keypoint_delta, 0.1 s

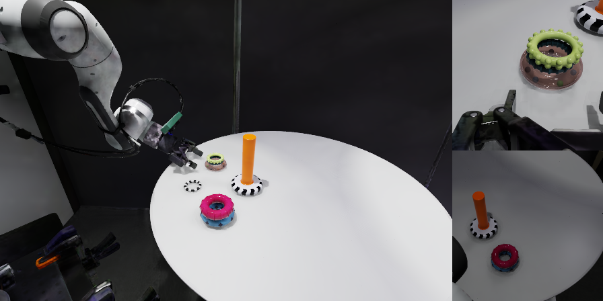R -107 477 791, 86 50 -12, -15 1 -99, 88. Camera 500, -1 48 88, 100 1 0

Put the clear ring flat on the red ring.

R502498502500501494500499503
